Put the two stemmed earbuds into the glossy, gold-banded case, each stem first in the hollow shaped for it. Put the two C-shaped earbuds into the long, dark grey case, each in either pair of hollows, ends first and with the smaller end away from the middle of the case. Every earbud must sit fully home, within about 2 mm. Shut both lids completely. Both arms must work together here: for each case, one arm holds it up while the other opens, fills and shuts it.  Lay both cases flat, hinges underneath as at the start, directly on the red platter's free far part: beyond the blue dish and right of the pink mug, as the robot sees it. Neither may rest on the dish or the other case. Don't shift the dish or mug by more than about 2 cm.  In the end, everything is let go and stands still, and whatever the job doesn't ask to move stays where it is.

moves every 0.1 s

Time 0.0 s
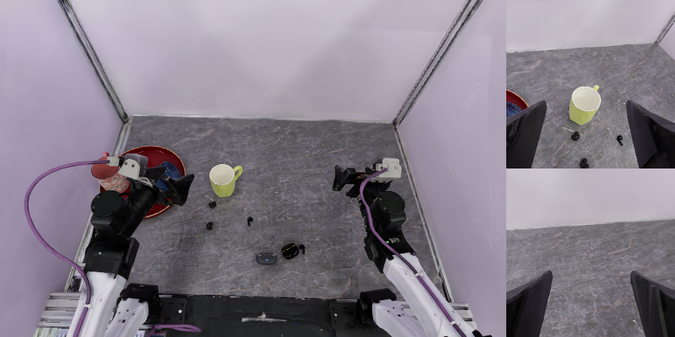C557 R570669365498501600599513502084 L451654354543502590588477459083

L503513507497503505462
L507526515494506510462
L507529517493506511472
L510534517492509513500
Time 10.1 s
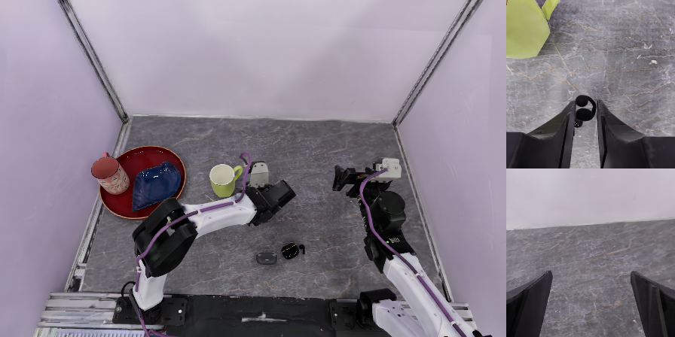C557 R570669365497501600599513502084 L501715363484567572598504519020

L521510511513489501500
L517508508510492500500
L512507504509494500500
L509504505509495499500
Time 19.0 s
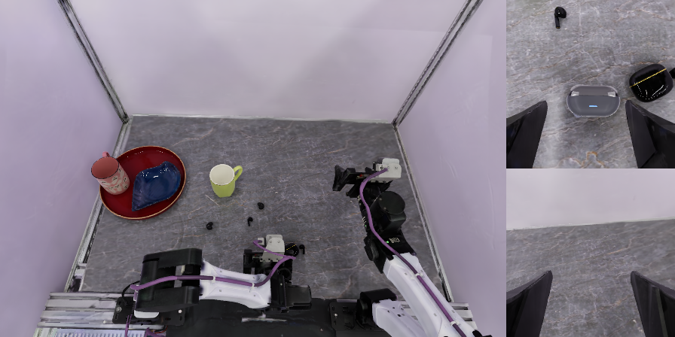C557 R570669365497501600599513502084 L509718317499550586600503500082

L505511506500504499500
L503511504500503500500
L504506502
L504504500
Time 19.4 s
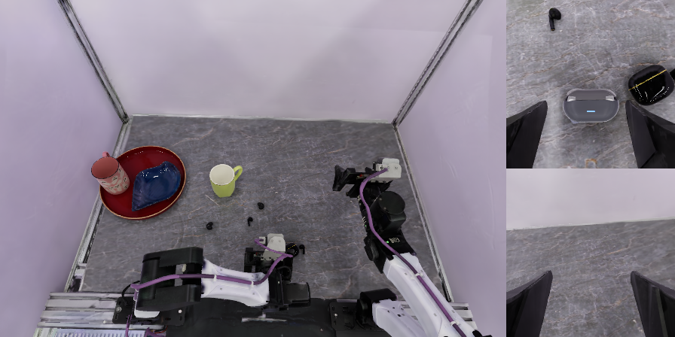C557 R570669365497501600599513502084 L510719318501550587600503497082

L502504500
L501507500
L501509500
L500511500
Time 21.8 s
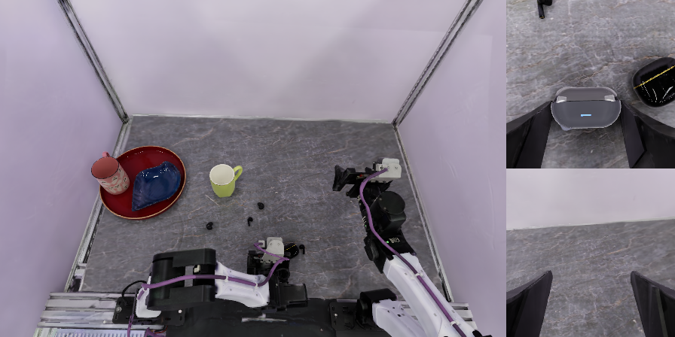C557 R570669365497501600599513502084 L510728319502549587600502497068

L499501499499500500478
L499501499499500500478
L499501499499500500478
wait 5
L500486499
L500471499
L500469499
R500480509495499500460 L517459504499502496490
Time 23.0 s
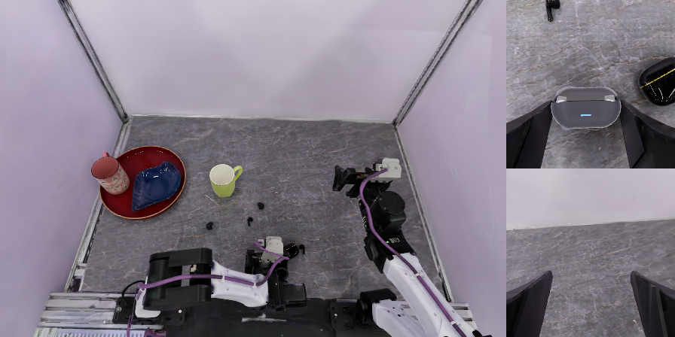C557 R570669365497502600599513502078 L508725319500550587600505497068

R500460518490498500460 L534454508498504493490
R501447520488497500460 L547460513498506492490
R504446515488497500460 L552467515499508491490
R506466506484497500460 L553476515499509492490
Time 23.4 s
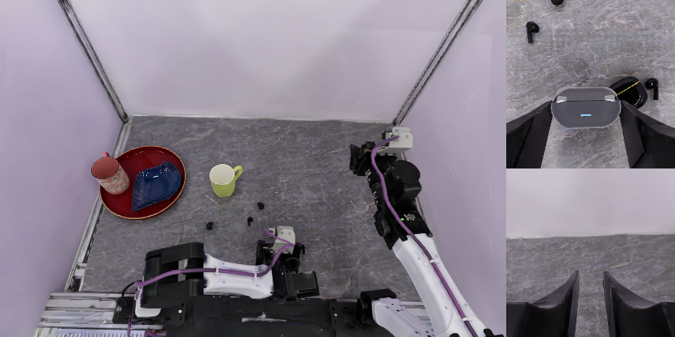C557 R570651371495505600599513505024 L517717322505551586600501494068

R504490501483497500476 L543483510499508493490
R504489497483497501500 L547485512500508493490
R504485492483497502500 L548486514501509493490
R506470491483498503500 L555483518502510491490
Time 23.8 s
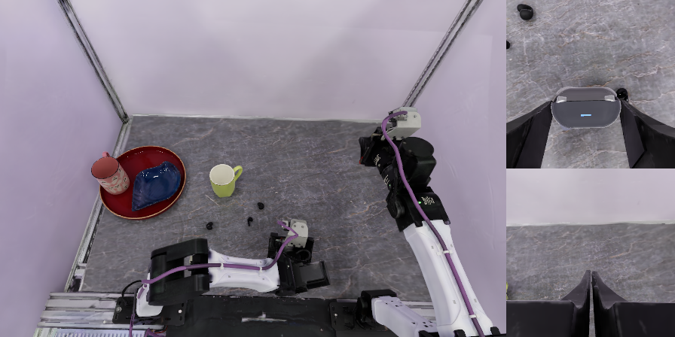C557 R571644372492519598599513506000 L527715326512552585599498487068

R505474492487499503500 L547482515502508491490
R505479485486498503500 L548478516504509490490
R505486478483498504500 L550475518505509490490
R506479475481498504500 L555472522506510489490
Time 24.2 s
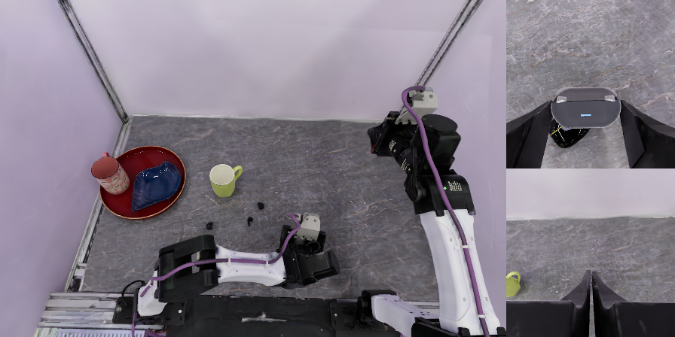C557 R572631369489529595598517506000 L538713331520549585598495479068

R505482478486499504500 L547475519505508490490
R503487472485498505500 L545471520506509489490
R502495466482498505500 L546468521507509489490
R503488462482499506500 L551464525509510488490
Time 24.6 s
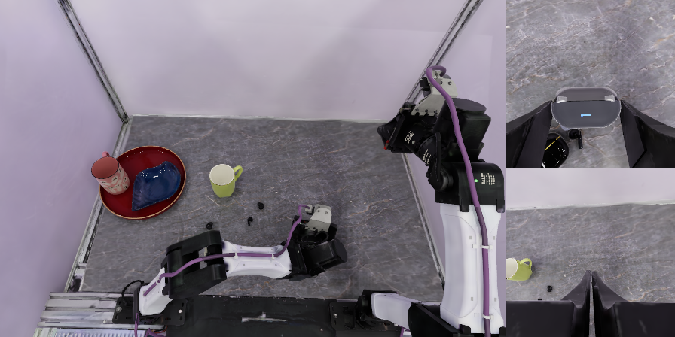C557 R573623363486538591598520506000 L547710337528545585596492473068

R502490468486499505500 L545466521508509489490
R501501476488499504500 L542464522509509489490
R500510485490500503500 L542460523511509489490
R500511493493500502500 L546455527513510488490
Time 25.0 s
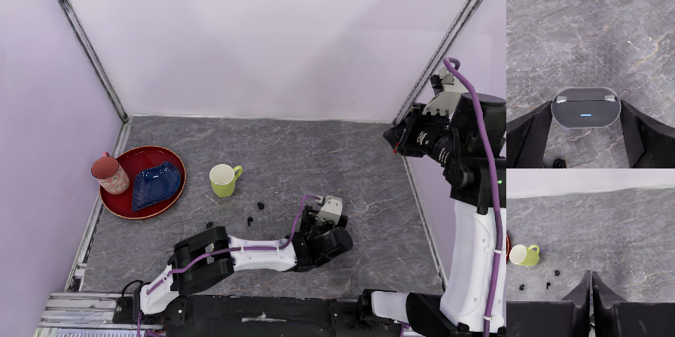C557 R573621356484545588597524506000 L555705344535538586594491466068

R501506497496501502500 L540459522511508488490
R501501498 L536456523513508489490
R501500498 L536452524514508489490
R502499499 L538446529517508488490
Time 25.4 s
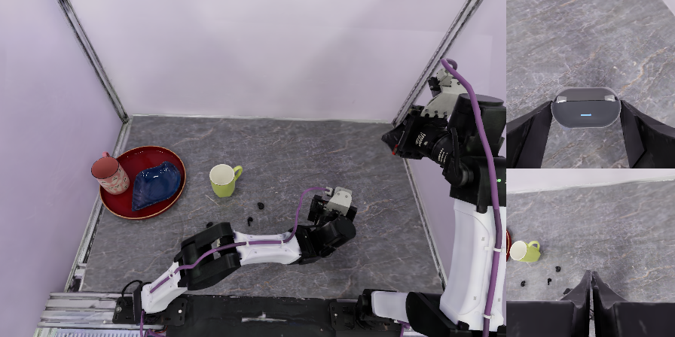C557 R573622356483547586597525505000 L562700351540528587591491460068

R502498499 L533451523514507488490
R501498500 L528448524516506488490
R500498500 L526445524518506489490
L528439528520507488490
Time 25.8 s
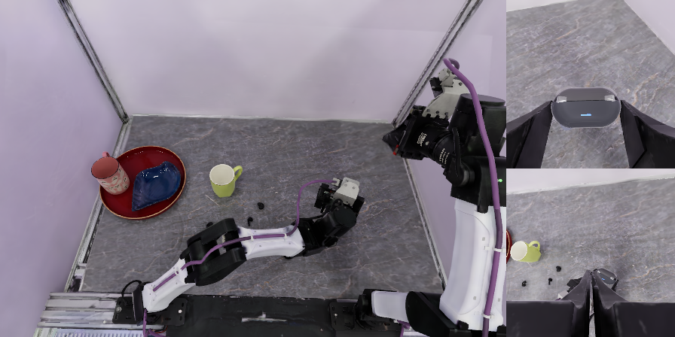C557 R573622355484548586597526504000 L567694357543518588590493457068

L523446521517506489490
L519443522518505489490
L516440521520504489490
L517437522522504489490
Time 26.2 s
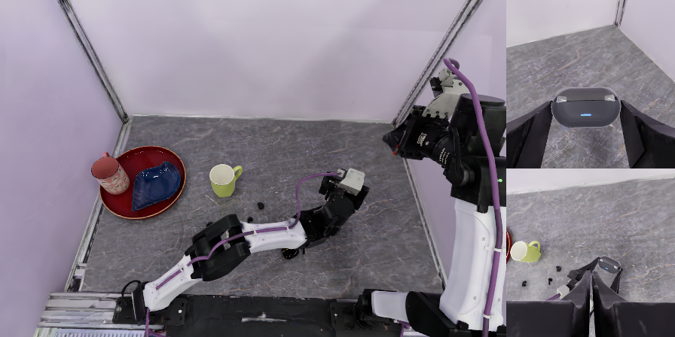C557 R573622355484548586597526504000 L570686365545505589589496455068

L512434524524503489490
L507432525526502490490
L505435520524502490490
L501432518526501490490
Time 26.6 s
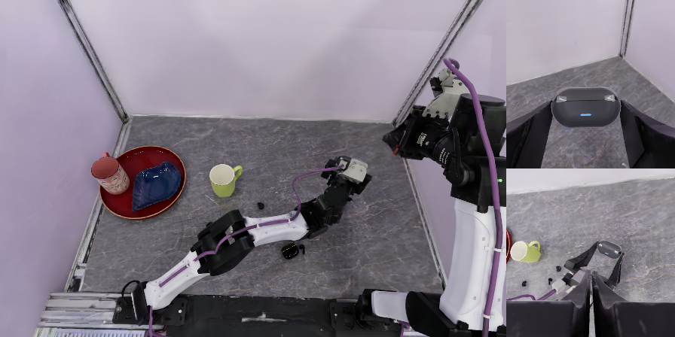C557 R573622355484548586597526504000 L571675375544486589590503456068

L497430517528500490490
L497436511525500491490
L491436511526498491490
L486435510528497492490
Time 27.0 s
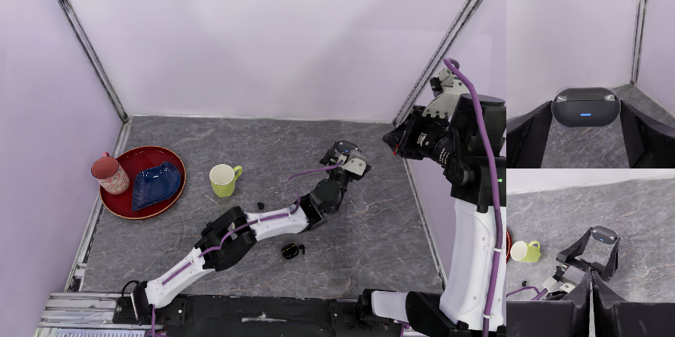C557 R573622355484548586597526504000 L569665382539469587592508461068

L489440505525498492490
L483440503526496492490
L477439501528494492490
L473436497531492492490
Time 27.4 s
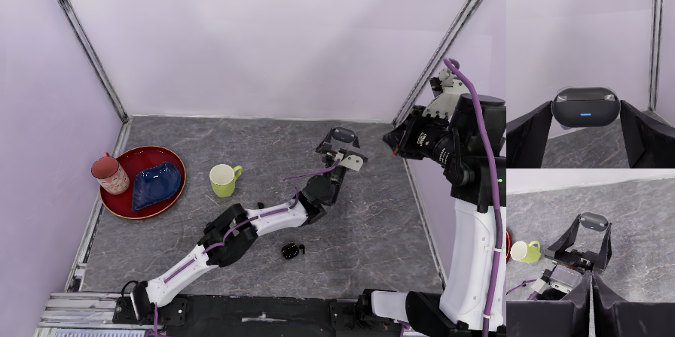C557 R573622356484548586597526504000 L565657386533455583594512469068

L469435494533490492490
L473438482533490492490
L478440469533491492490
R493503504 L495450456526497493490
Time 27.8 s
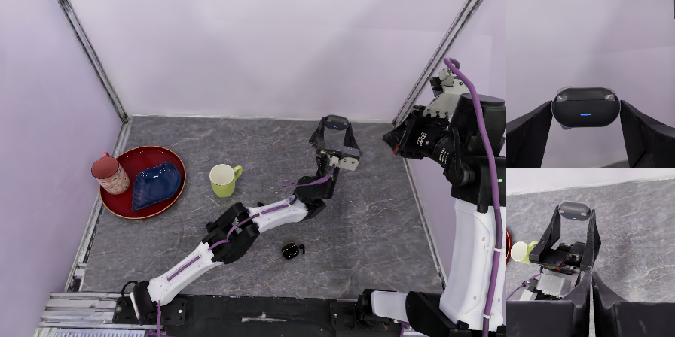C557 R573622356484547587597526504000 L556645387520434572598513485068

R487506507 L509460448520503495490
R487507507 L514469453514506496490
R488512508 L520473453512508496490
R493514508498503500500 L519476459510508497490
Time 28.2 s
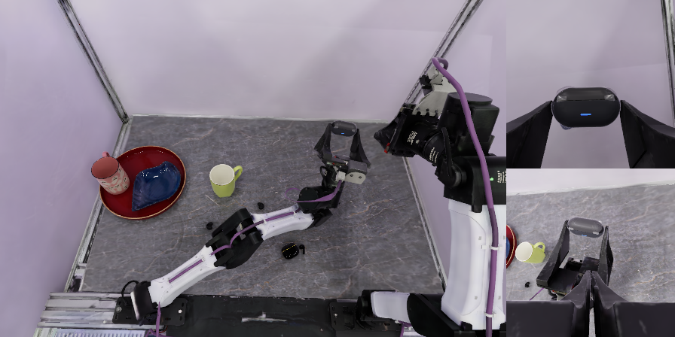C557 R569622357481546587596526507000 L560641377520428567598513484068

R493514508498503500500 L517478465509508497490
R493512507498503500500 L515480469508507497490
R496510506498503500500 L511480474508506496490
R496510506498503500500 L508481479507505496490
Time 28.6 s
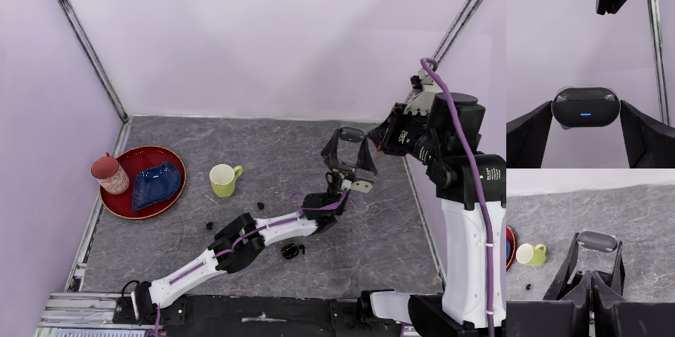C557 R566623359482545587596526507000 L563641372522427565597512481068

R496512506498503500500 L505482483507505497490
R495515507497502499500 L505483484507504498490
R495515506497502499500 L504483484507504498490
R495513506498502499500 L505483484507504498490
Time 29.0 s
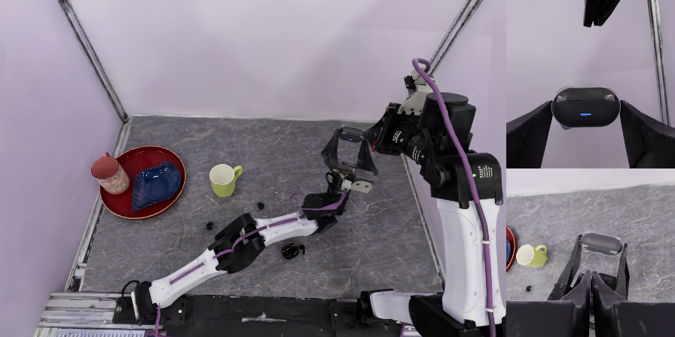C557 R564624360482545587596525507000 L563640372522427565597512481068

R495513506498503500500 L505483484507504497490
R497512505497503500500 L504484485506504497490
R500510503498503500500 L502487488505503497490
R502508503498502499500 L501494494503502499490
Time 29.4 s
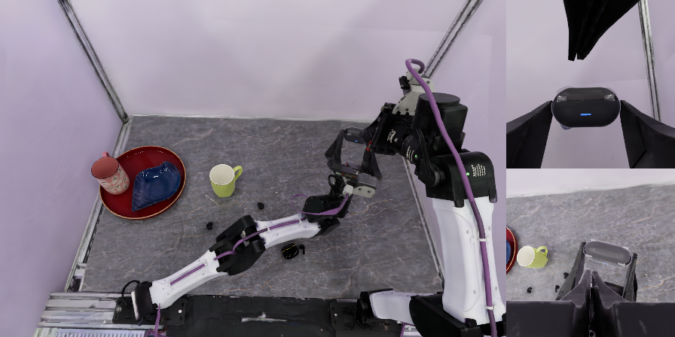C557 R562625361482545587596526506000 L564637368523423560597511478068

R502509502498502499500 L499497500
R502510502497502499500 L498499502
R502510502497502499500 L498500502
R501509501497501499500 L499500502
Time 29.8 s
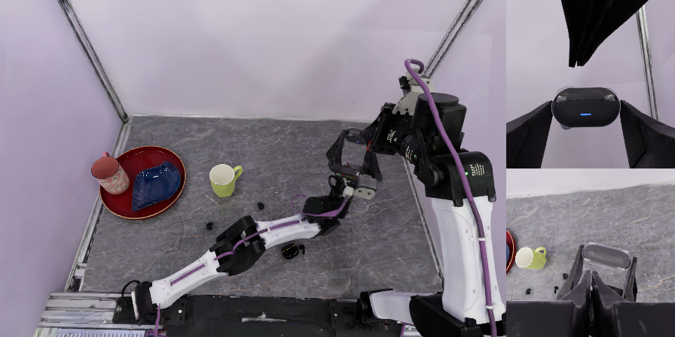C557 R563626362483545587597525505000 L565636367523422559597511477068

R500507501 L499500502
R500505500
R500503500
R500503500
R500503500
R500503500
R500503500
R500503500
R500502500
R500502500
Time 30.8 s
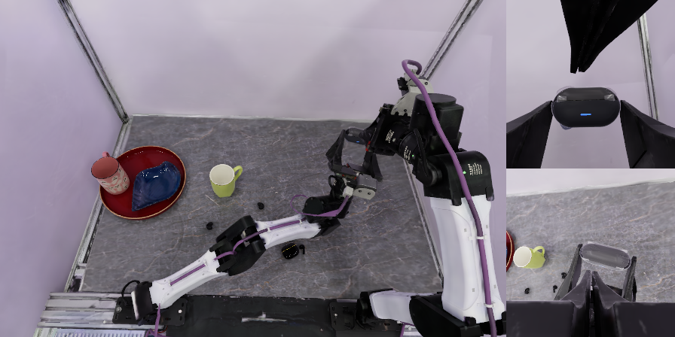C557 R563627362484547587597525504000 L565636367523422559597511477068

hold
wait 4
R500498500
R500498500
R500498500
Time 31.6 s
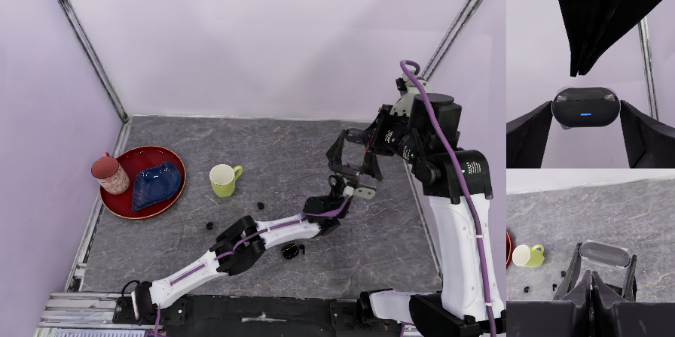C557 R563628362484548586597525504000 L565636367523423559597511477068

R500505501501501500500
R501511503
R503517505502502499500
R504514507504503499500
R505504509506502500500
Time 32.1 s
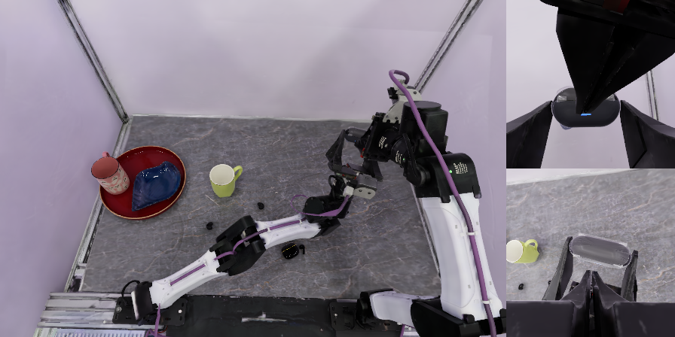C557 R563636362485552584597524502000 L565636367523423559597511477068

R505495511508502500500
R505491513507502500500
R505492513506501500500
R506493513505501500500
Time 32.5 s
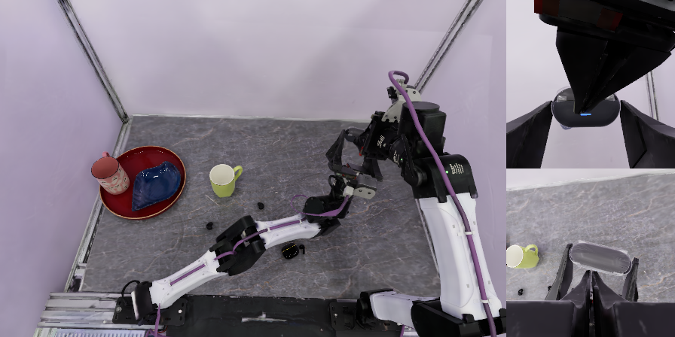C557 R563636365485549586597524503000 L565636367523423559597511477068

R506494514504501500500
R505493514503501500500
R505491514503500499500 L499498499
R506488514504501499500 L499497497
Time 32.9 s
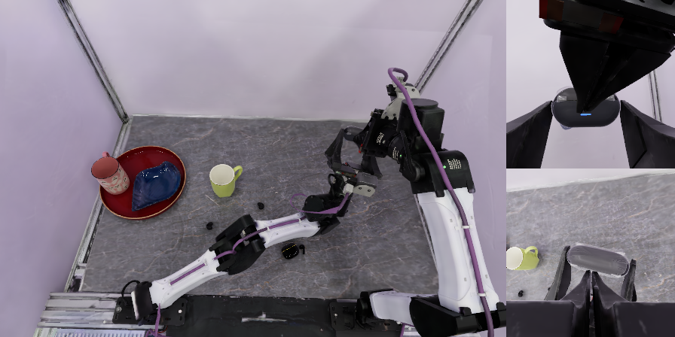C557 R563636366485550585597525502000 L564637369523424561597512478068

R507486513505501499500 L501497494
R509485512505502499500 L500497494
R510484513506502498500 L501497494
R510484513506502498500 L501497494
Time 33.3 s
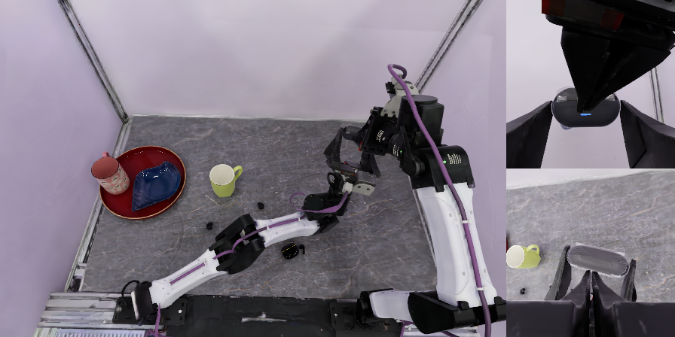C557 R563636367483552584597526503000 L564637370523424561597512479068

R510484513507502498500 L501497494
R510484513507503498500 L501497494
R510484513508503498500 L500497494
R510484513508503498500 L501497494
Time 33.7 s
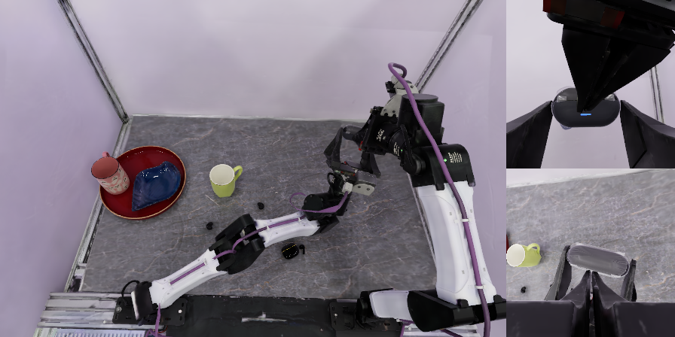C557 R563636367483552583596526503000 L564637370523424561597512479068

R510484513508503498500 L500497495
R510484513508503498500 L500497495
R509485512508503498500 L500497495
R508487512507503498500 L500497495
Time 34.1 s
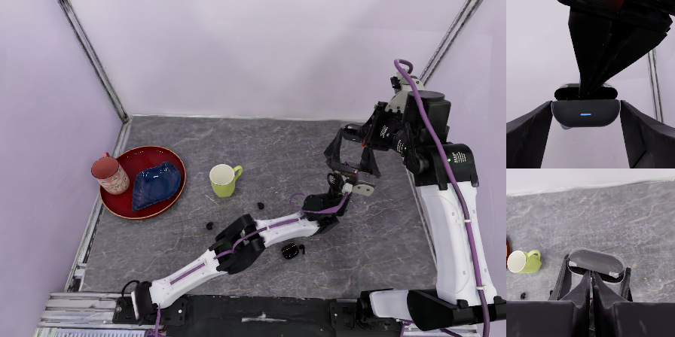C557 R564633369484548586597526504000 L564637370523424561597512479068

R505497507503502498500 L500496496
R498504499 L501501505
R498503499 L500500505
R498503499 L500500505
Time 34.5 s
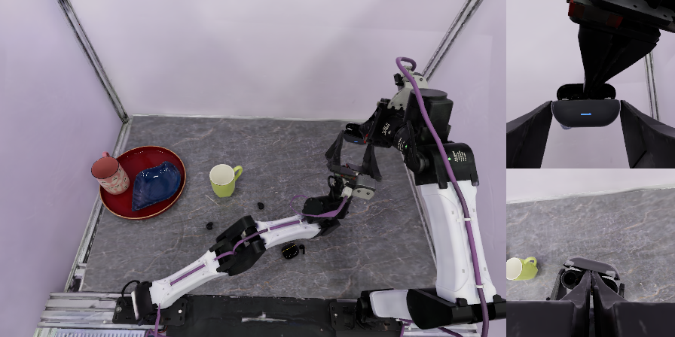C557 R566632371486546588597524502000 L564636367522422559597510477068

R498503499 L500500505
R498502499 L500500504
R498502499 L500500504
R497502498 L500500503
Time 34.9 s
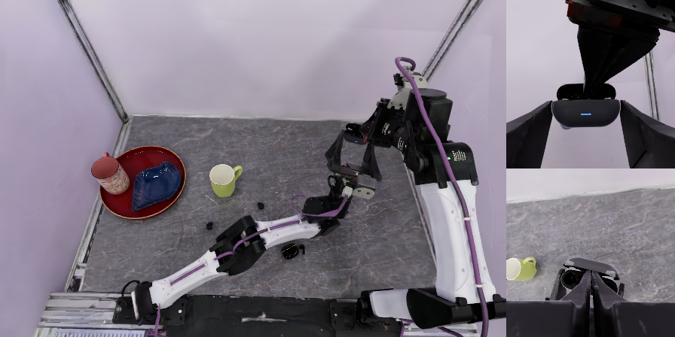C557 R566632371487546588597524502000 L564637368522423559597511478068

R497502498 L501500502
R498501498
R499501498
R498501498
R498502498
R498501498
R499501498
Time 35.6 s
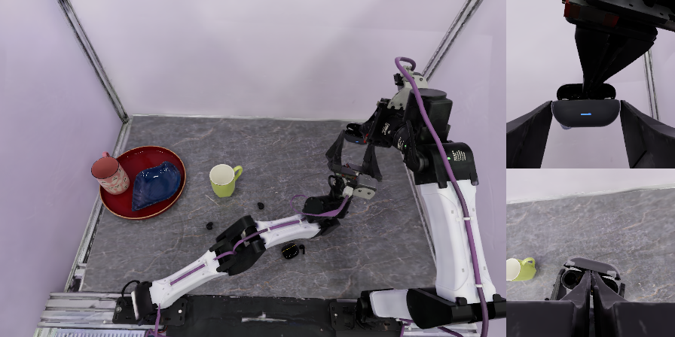C557 R567632371487546588597523502000 L565637368523423559597512477068

R498501498
R499501498
R499501498
R499501498
R497496489 L498499501
R495490480 L498499501
R503483472499501501540 L498499501
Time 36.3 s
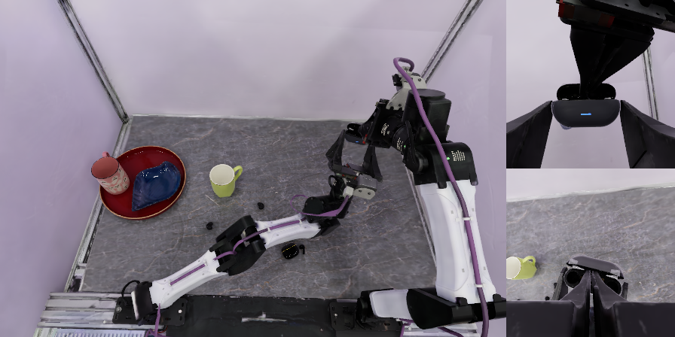C557 R566632370486547587597523503003 L565637367524423559597512477068

R512475465499502502540
R523475468499510508537 L493499508499498499490
R529483474498515513507 L488499516499496499490
R526497481495518516500 L479499528499493499490
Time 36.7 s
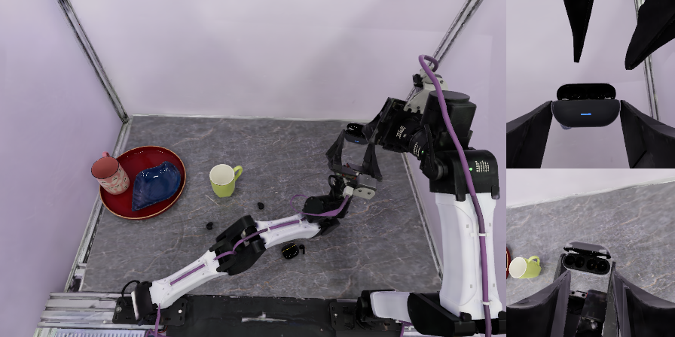C557 R571626364491546588596529495043 L564637368523423559597512478068

R521504488493517518500 L470499539499491499490
R514506492493514516500 L468499541499490499490
R511509495493514516500 L466500541499490499490
R508510497492514516500 L467499538499491499490
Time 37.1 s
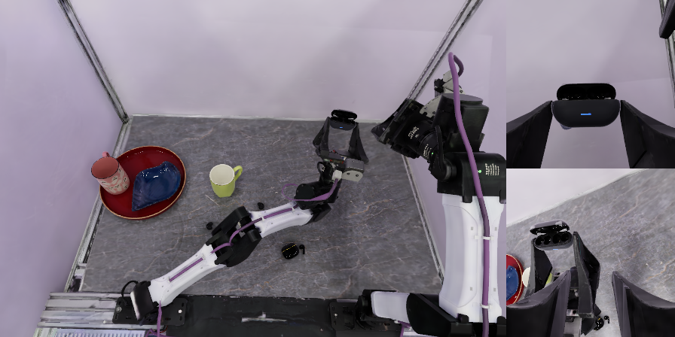C557 R575627362496548588590540482043 L557637379518423561598512485068

R508512499492513516500 L469499534499491499490
R506517503490513517500 L467499535499491499490
R504520506489513517500 L464499536499490499490
R501521507489512517500 L464499535499491499490
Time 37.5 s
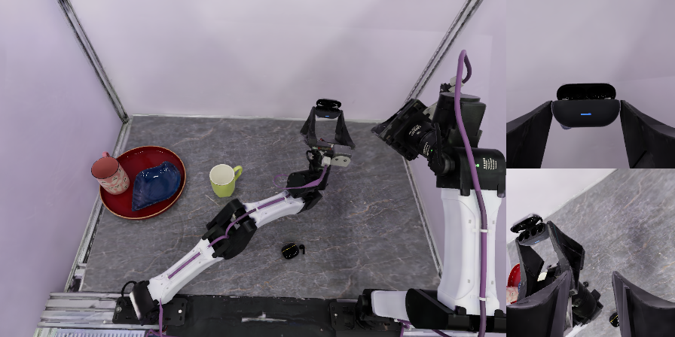C557 R577630364498553585581551470043 L549637389514423562599512493068

R497525508488511516500 L462499535499490499490
R494526509487511516500 L461499535499490499490
R492528509487510516500 L462499532499491499490
R486533511484510516500 L461499532499491499490
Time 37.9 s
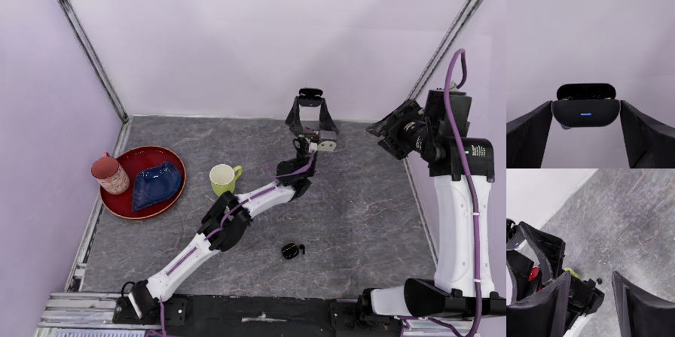C557 R575636368498560580568559457043 L537637401507423563599512503068

R482537512483509515500 L459499531499490499490
R478537511483508515500 L461499529499491499490
R477538510483508513500 L460499528499491499490
R475538509482508512500 L459499527499491499490
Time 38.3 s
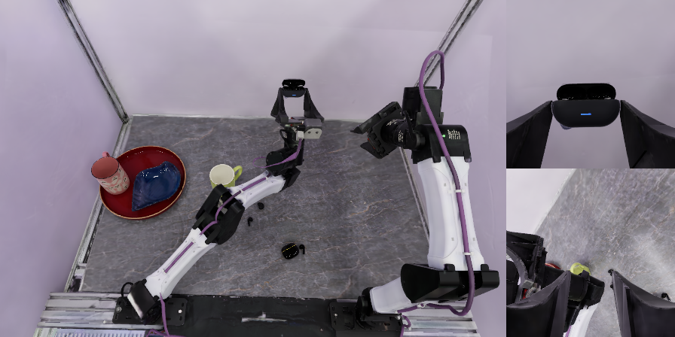C557 R569646374493570571557561445043 L527637410502423563599512512068

R473540508482507511500 L459499527499491499490
R481532504485506508500 L469499520499493499490
R482531502485506507500 L469500519499493499490
R479530500485506506500 L468500519499493499490
